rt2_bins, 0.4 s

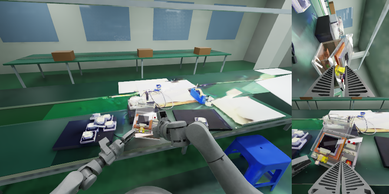R 436 -35 136, 73 17 -66, 23 -97 0, 0. L 440 109 93, 81 -59 0, -13 -18 97, 30. Base. Camera -117 26 685, 87 0 -50, 0 -100 1

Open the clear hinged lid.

0 127 124 129 136 128 129 223 140 127 131 129 129 128 193 128 128 128
